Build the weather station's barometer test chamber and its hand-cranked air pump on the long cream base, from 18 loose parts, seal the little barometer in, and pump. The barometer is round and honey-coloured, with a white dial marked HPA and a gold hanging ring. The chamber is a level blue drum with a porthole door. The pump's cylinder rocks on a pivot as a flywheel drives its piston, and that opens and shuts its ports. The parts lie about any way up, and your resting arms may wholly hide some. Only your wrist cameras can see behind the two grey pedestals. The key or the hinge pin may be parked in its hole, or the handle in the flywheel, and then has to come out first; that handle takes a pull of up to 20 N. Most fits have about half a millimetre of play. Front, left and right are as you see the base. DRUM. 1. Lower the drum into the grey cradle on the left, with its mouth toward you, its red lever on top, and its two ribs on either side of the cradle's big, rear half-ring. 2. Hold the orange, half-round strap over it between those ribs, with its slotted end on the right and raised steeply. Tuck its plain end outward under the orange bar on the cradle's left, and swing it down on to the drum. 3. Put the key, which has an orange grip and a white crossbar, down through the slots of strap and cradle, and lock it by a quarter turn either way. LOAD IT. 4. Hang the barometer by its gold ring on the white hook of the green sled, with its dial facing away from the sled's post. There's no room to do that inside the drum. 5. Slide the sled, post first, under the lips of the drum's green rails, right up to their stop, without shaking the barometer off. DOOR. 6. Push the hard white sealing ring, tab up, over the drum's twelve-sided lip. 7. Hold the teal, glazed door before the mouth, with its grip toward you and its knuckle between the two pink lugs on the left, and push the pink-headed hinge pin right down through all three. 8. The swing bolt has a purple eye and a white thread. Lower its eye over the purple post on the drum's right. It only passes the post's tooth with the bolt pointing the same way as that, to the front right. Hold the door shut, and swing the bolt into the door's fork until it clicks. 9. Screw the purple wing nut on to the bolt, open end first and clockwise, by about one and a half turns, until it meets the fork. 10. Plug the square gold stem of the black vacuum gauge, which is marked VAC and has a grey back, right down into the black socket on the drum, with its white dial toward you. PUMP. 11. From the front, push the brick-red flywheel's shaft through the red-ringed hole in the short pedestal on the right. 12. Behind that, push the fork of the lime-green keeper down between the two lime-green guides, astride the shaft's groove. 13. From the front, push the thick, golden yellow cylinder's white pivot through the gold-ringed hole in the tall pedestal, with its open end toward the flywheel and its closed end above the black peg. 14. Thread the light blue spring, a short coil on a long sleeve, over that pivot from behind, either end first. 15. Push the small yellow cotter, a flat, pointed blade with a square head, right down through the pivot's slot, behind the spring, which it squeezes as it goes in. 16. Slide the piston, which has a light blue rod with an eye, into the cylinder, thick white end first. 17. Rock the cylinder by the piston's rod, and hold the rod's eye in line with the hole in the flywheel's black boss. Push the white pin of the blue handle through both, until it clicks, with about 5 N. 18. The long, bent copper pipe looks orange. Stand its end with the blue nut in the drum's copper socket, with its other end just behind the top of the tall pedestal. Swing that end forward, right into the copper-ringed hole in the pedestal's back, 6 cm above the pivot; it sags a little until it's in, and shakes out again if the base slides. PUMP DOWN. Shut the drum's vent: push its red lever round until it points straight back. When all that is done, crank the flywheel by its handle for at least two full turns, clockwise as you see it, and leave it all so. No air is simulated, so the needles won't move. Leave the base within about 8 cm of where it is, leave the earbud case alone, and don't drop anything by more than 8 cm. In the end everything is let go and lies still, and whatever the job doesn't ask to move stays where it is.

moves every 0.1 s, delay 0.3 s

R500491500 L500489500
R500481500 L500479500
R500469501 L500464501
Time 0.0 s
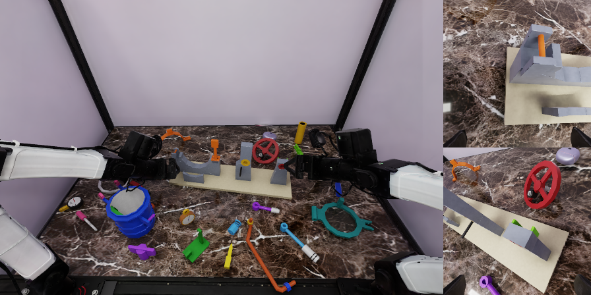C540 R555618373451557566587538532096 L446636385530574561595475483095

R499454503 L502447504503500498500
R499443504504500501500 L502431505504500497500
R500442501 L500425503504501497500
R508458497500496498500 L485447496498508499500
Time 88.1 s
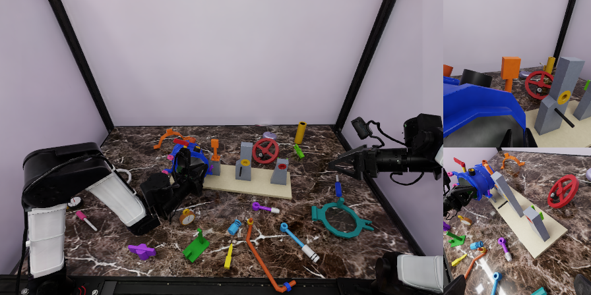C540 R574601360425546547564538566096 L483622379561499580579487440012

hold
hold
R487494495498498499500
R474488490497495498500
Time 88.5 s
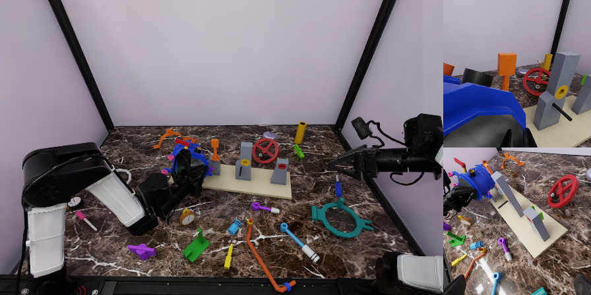C540 R574601360424546547564538566096 L482622378561500579578488439012

R465483487496494497500
R461482496497494496500
R463485509497497496500
R464490520497499496500
R464494528498501497500
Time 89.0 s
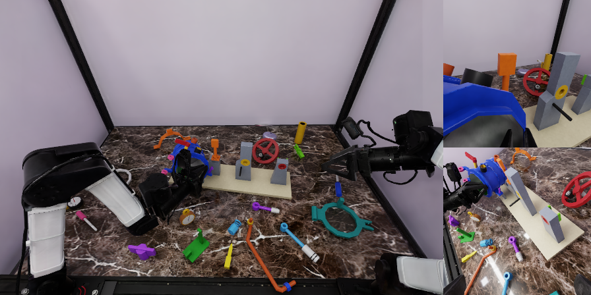C540 R564598356421548538558540571096 L482622378561500579578488439012

R465494533500502498500
R465493534502502499500
R463491534503503501460
R460490533504503502460
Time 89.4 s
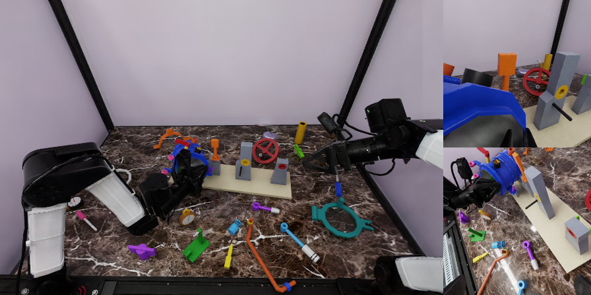C540 R551598359420553529554543572096 L482622378561500579578488439012

R459489531505503502460
R457488530505503503479
R456487529506503504485
R456487528506503505495
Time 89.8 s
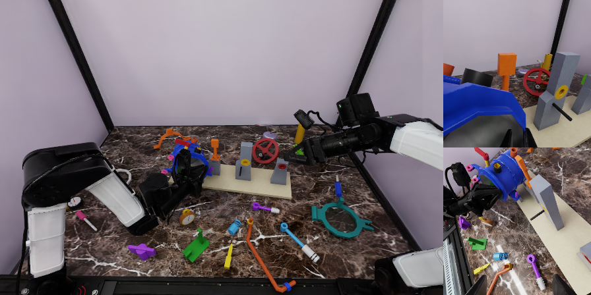C540 R539600365419554525553546572052 L482622378561500579578488439012

R455487527506503505500
R454486527506503506500
R454486526506503506500
R453488525505503507500
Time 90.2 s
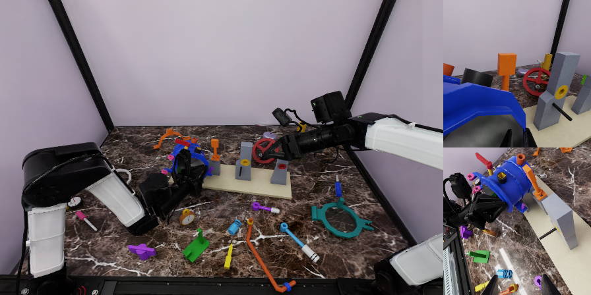C540 R526601370418552523551547572037 L482622378561500579578488439012

R453489525505503507500
R453489525505503507500
R452491524505503507500
R452492523505503507500
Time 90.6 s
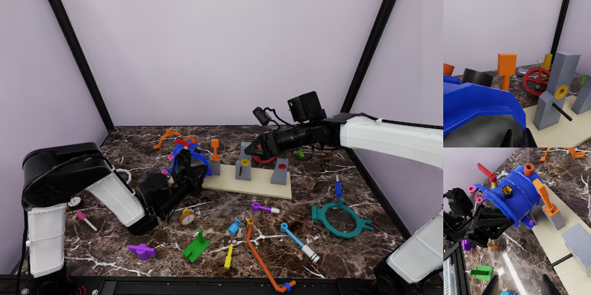C540 R512603375416550521548550572037 L482622378561500579578488439012

R453492522505503507500
R457493520505503507500
R462492518506504507500
R468490516506504507500
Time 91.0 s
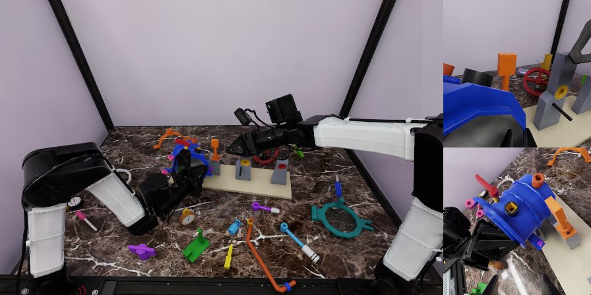C540 R497607379414548520546553572037 L482622378561500579578488439012

R472489515506503506500
R480485514506503506500
R483485513506503505500
R485486512506503504500
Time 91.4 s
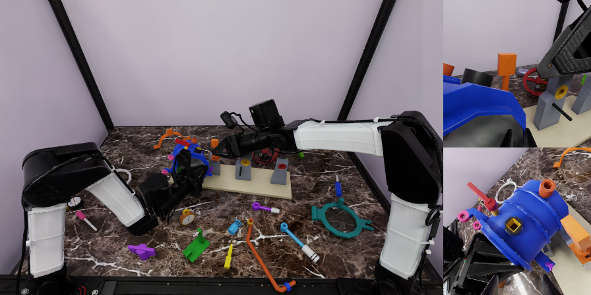C540 R489610381413546520545554571037 L482622378561500579578488439012

R484487511506503504500
R483489511506503504500
R484490510506503504500
R484490511506503504500
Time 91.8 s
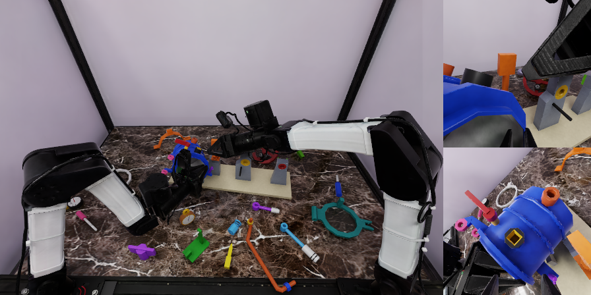C540 R486610382413545520544554572037 L482622378561500579578488439012

R485488511506503504500
R487486510506502504500
R490485509506502504500
R492485508506502503500
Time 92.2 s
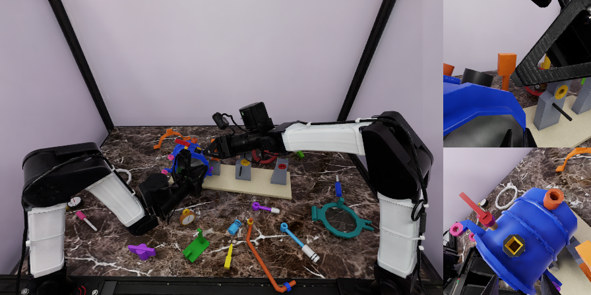C540 R483612383413545521545554571037 L482622378561500579578488439012

R493485508506502503500
R493485508505502503500
R493486507505503503500
R494489506505502503500
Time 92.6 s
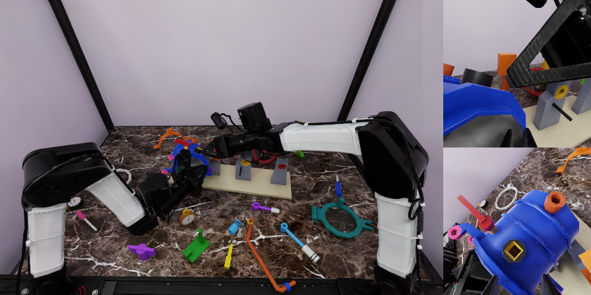C540 R483611383413545521545554572037 L482622378561500579578488439012

R496493504503502502500
R498496503
R500498502
hold
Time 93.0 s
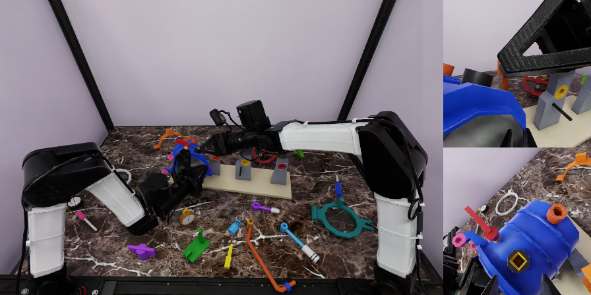C540 R481608385412542524544552573037 L482622378561500579578488439012

hold
hold
hold
R497503501
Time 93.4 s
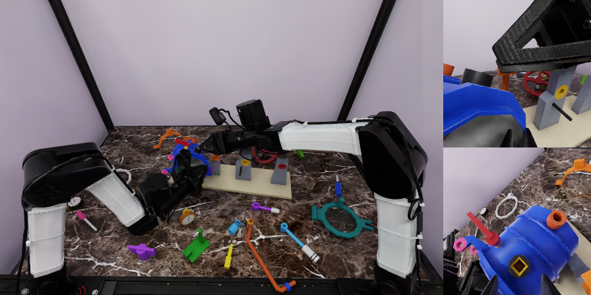C540 R481608386412541525545551573037 L482622378561500579578488439012

R494504502
R492505502
R491506501
R490504500
R490503501
R493501501
R494501502
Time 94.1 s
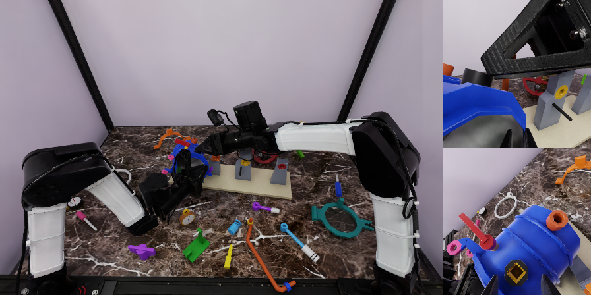C540 R479610386413542524545552573037 L482622378561500579578488439012

R495501502
R494501501
R493503500
R494502500
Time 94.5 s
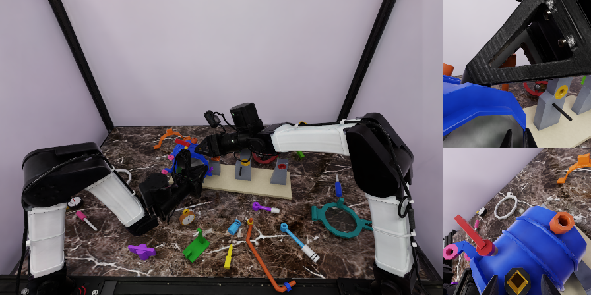C540 R477611387412542525545552573037 L482622378561500579578488439012

R494502500
R496502499
R497502499
R498502498
